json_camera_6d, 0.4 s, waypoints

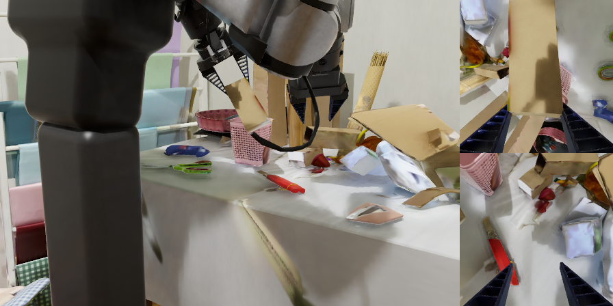R 196 -80 1174, 7 64 77, 100 -9 -1, 59. L 17 -169 1309, 47 82 33, -88 47 9, 58. Camera 350, 0 -97 -22
{"right": {"position": [0.196, -0.080, 1.174], "rotation": [-0.063, -0.764, 0.642, 0.996, -0.092, -0.012], "gripper": 0.059}, "left": {"position": [0.017, -0.169, 1.309], "rotation": [0.080, 0.337, -0.938, -0.878, 0.469, 0.094], "gripper": 0.058}}

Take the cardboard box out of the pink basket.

{"right": {"position": [0.158, -0.005, 1.159], "rotation": [-0.338, -0.622, 0.706, 0.931, -0.110, 0.349], "gripper": 0.056}, "left": {"position": [0.001, -0.100, 1.281], "rotation": [0.262, -0.067, -0.963, -0.848, 0.461, -0.263], "gripper": 0.017}}
